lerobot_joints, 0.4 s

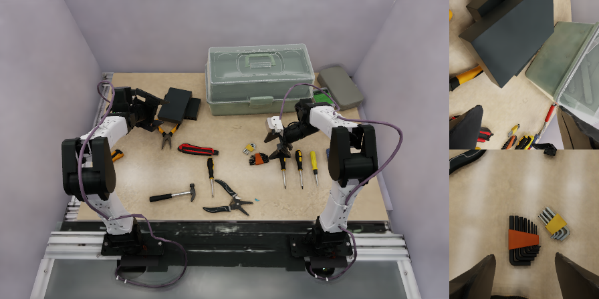R joints 7 112 76 -58 -55 -97, 331 -153 85, -12 83 -55, 99 16 2, 64. L joints 4 102 64 -5 21 -67, 461 244 128, 69 -32 -65, 56 -33 76, 82. Camera -159 14 975, 48 -1 -88, 0 -100 1
{"right_j1.pos": 7.2, "right_j2.pos": 112.5, "right_j3.pos": 76.4, "right_j4.pos": -58.3, "right_j5.pos": -55.4, "right_j6.pos": -97.3, "right_grip.pos": 69, "left_j1.pos": 3.9, "left_j2.pos": 102.0, "left_j3.pos": 64.1, "left_j4.pos": -4.8, "left_j5.pos": 21.5, "left_j6.pos": -67.4, "left_grip.pos": 89}

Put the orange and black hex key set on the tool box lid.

{"right_j1.pos": 11.7, "right_j2.pos": 115.6, "right_j3.pos": 69.5, "right_j4.pos": -42.7, "right_j5.pos": -55.4, "right_j6.pos": -89.9, "right_grip.pos": 69, "left_j1.pos": 3.9, "left_j2.pos": 102.0, "left_j3.pos": 64.1, "left_j4.pos": -4.8, "left_j5.pos": 21.5, "left_j6.pos": -67.4, "left_grip.pos": 89}
